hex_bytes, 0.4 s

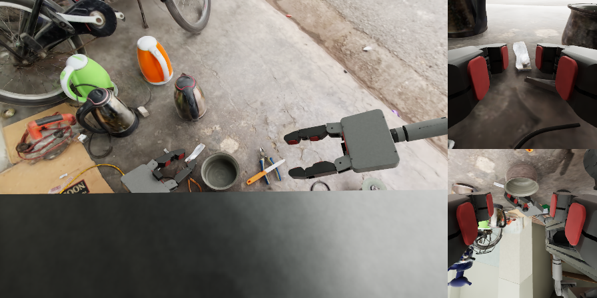R 242 698 285, -85 53 -1, 0 -1 -100, 106. L -164 927 367, 66 33 68, 71 5 -71, 60. Base. Camera 951, 0 91 41, 100 0 0

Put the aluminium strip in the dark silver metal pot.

8147D77DF81681580B0008057E78038087F0806660800800800
